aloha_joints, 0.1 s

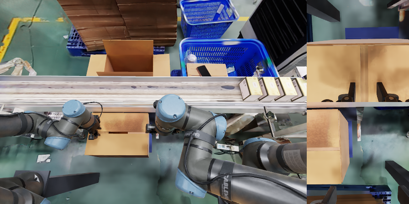R joints -18 -85 -128 -56 91 72, 245 -142 122, 1 0 -100, 0 -100 0, 88. L joints -110 -109 -140 -25 87 -110, 287 217 -58, -7 0 -100, 100 0 -7, 34. Camera 99 -99 802, 40 0 -92, 1 -100 0
[-1.921, -1.902, -2.444, -0.444, 1.520, -1.923, 0.39, -0.313, -1.482, -2.240, -0.980, 1.595, 1.254, 1.00]

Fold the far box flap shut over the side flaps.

[-1.922, -1.788, -2.442, -0.544, 1.524, -1.925, 0.84, -0.313, -1.481, -2.241, -0.980, 1.595, 1.254, 1.00]
